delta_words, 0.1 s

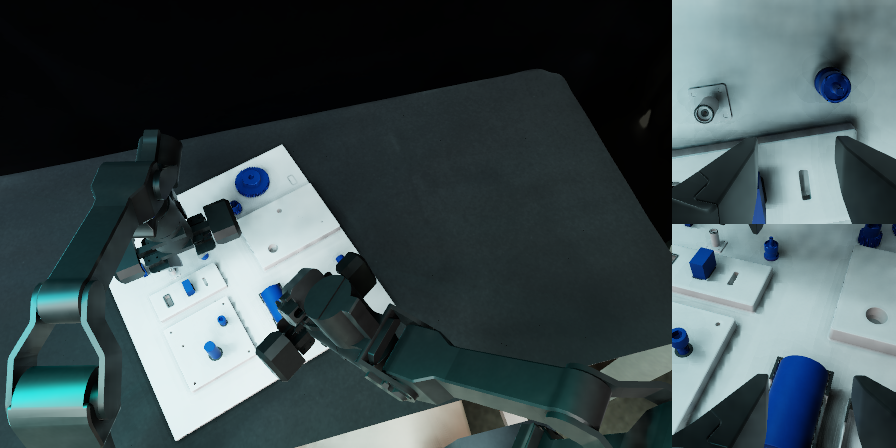R -76 703 266, -62 55 56, 67 -1 75, 30. L -246 751 352, 0 100 8, 91 -4 41, 28. Camera 807, -1 88 48, 100 2 0

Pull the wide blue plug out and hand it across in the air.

R right 0 tipaway 0 close 1 L left 10 up 1 near 29 tipnear 5 ccw 7 tipright 1 open 1
